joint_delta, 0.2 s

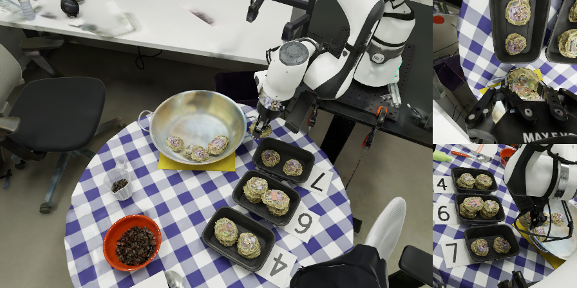R joints -7 27 -21 -143 -5 170 70, 394 -248 150, -5 -16 -99, 100 0 -5, 56. Camera 1042 -60 958, -53 -28 -80, -47 88 0

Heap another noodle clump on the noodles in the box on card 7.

R633483424439475541583460
